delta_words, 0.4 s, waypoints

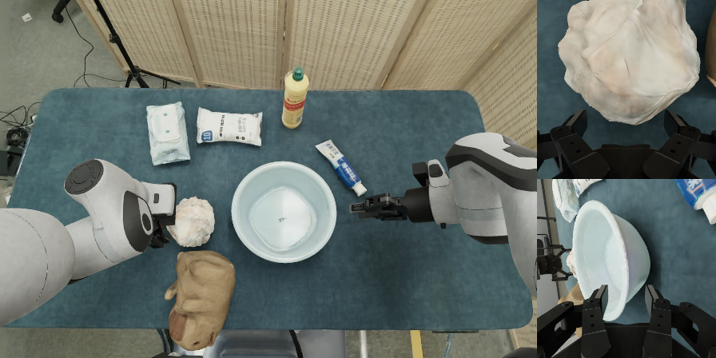R 230 718 204, -78 62 7, 62 79 -5, 43. L -254 810 198, 14 99 1, 7 0 -100, 85. Camera 852, 1 93 37, 100 -1 0

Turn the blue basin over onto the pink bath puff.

R left 38 down 28 away 5 tipaway 0 close 1 L right 0 tipaway 0
